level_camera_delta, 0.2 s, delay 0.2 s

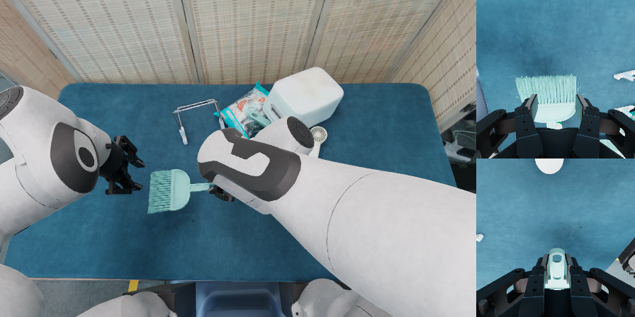R -79 706 206, -56 83 -6, 8 -2 -100, 19. L -259 630 210, 21 98 1, -2 -1 100, 48. Camera 864, -2 93 37, 100 2 0

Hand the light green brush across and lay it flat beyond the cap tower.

R560505501502494501481 L479473497499497519501
